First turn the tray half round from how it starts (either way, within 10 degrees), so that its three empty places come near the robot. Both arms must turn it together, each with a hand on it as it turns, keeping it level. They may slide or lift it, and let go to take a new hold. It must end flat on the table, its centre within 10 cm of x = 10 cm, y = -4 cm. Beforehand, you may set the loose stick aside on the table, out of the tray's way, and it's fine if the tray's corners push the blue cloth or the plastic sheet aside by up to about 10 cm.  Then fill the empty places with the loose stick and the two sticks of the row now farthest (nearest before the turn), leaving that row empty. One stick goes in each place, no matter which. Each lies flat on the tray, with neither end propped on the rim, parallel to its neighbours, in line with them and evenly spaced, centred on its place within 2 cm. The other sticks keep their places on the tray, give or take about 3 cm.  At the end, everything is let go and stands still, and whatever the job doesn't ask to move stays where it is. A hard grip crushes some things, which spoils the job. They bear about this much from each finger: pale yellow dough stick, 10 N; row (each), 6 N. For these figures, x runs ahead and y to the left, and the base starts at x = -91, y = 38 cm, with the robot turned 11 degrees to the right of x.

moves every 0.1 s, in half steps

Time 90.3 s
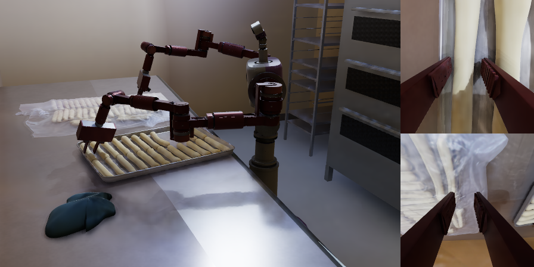C520 R407659824471595493524501403025e501594883 L365687701460589522584526549039e479622648 E500528

L519502511
L506506504
L489512493
L492508495500502500495
L498500500500502500495
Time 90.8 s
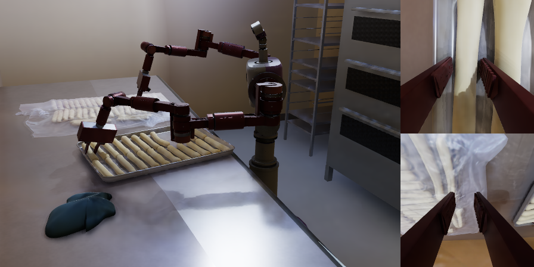C520 R407659823471595493524501403025e501594883 L366689701460589522584526548036e479623647 E500528

L500500500500500500495
L500498500500500500495
L500498500500500500495
L500500500500500500495
L500500500500500500495
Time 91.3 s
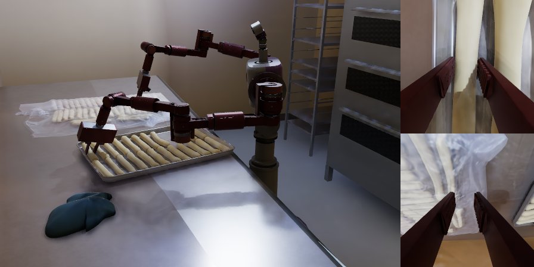C520 R407659823471595493524501403025e501594883 L366689702460589522584525548029e479623647 E500528

hold
hold
L500486500500500502509
L502474500
L502470500
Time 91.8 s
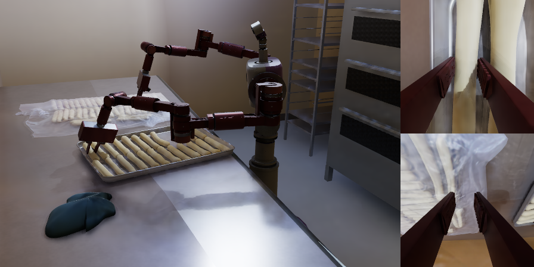C520 R407659823471595493524501403025e501594883 L367688702460589522584526547029e479623646 E500528

L502470502
L502470502
L500480502
L500480502
L502474502
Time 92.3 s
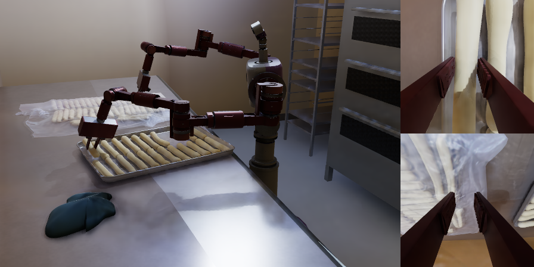C520 R407659823471595493524501403025e501594883 L367682702460589522584526547029e479620646 E500528

L502468502
L502468502
L502470502
L500482502
L500492502
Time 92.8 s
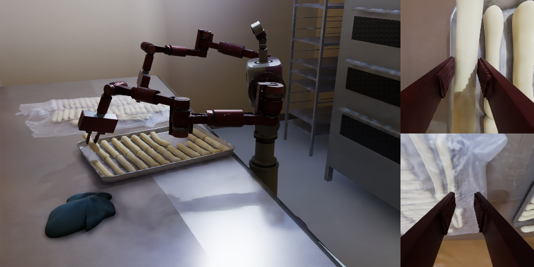C520 R407659823471595493524501403025e501594883 L368676702460589522584526547029e479617646 E500528

hold
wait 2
L502498504e500498504
L511496517e500496502
L521494535e500494502
L532492552498500500500e500492504
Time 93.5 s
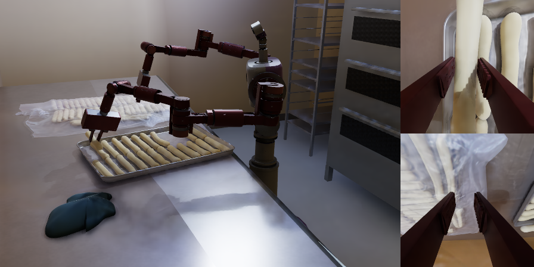C520 R407659823471595493524501403025e501594883 L371675708460589522584525548029e479616645 E500528

L545490565e500490502
L558490574498500500500e500488500
L570490581e502488498
L582490584498500502500e502488496
L593492585498500504500e502486494
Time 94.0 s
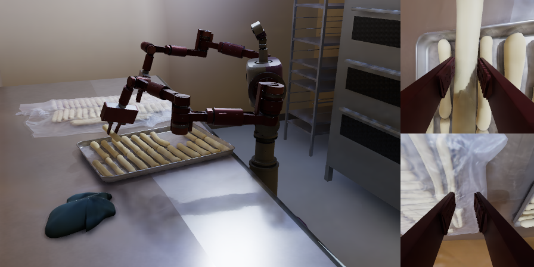C520 R407659823471595493524501403025e501594883 L390673730460589520583527549029e479613645 E500528

L600494581500500506500e502486494
L608496576502500506500e503486492
L615496570504500506500e502484494
L619498561506502506500e504486494
L618500551506502506500e502486494
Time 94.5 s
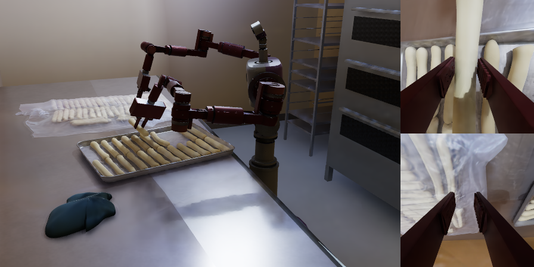C520 R407659823471595493524501403025e501594883 L421673749455586524581528551029e480610643 E500528

L617500541506502504500e502486496
L613500534506502502500e502488496
L604502526508502501500e502490496
L590500517508504501500e502490494
L575500510506504502500e502492496
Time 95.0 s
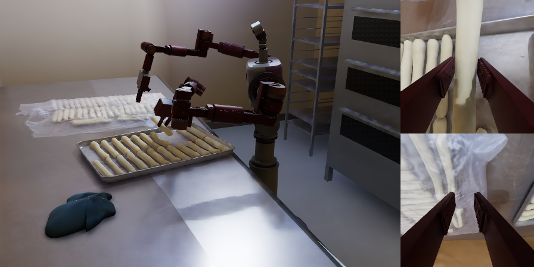C520 R407659823471595493524501403025e501594883 L449674756454584530582526552029e480607642 E500528

L553500506e500494500
L530500504e500496502
L510498503e500498500
hold
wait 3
L500512500
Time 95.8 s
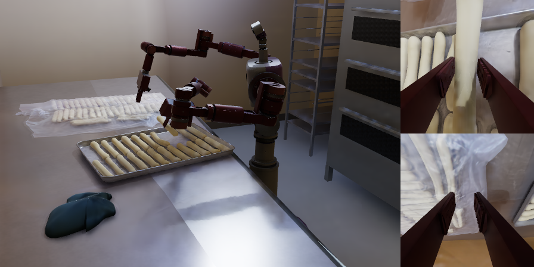C520 R407659823471595493524501403025e501594883 L454674756454583531581526552029e480607642 E500528

L502524500
L502528500
L502528502e498536498
L502526502502500500500e498540498
L504528500
